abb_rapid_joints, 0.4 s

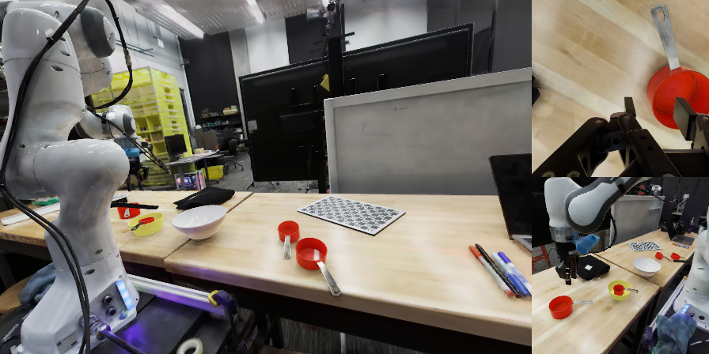R joints 22 10 18 -123 0 132 11, 425 365 129, -4 4 -100, -48 87 5, 42. Camera -275 -558 339, 90 38 -23, 36 -92 -13
MoveAbsJ [21.9,9.8,18.0,-123.1,-0.4,131.9,10.6], vmax, fine, tool0;
g_MoveTo 41.8;

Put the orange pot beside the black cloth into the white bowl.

MoveAbsJ [23.0,14.5,17.9,-118.1,-2.2,131.8,12.9], vmax, fine, tool0;
g_MoveTo 42.1;
